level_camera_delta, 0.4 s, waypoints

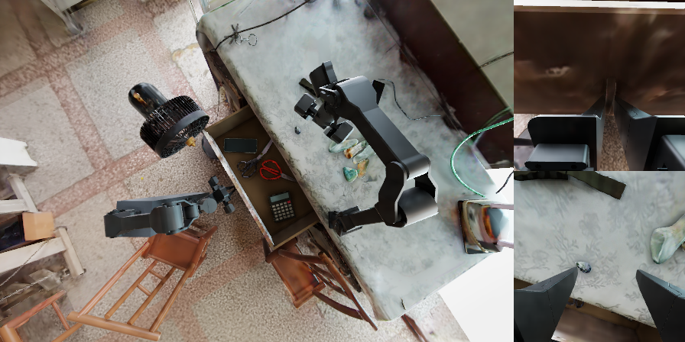R 221 589 216, 12 99 10, 77 -3 -64, 69. L -105 848 -14, 72 54 43, 52 -1 -86, 7. Camera 937, 1 100 8, 100 -1 0

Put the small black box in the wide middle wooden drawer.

R633493578504478501501 L498502500500500501493
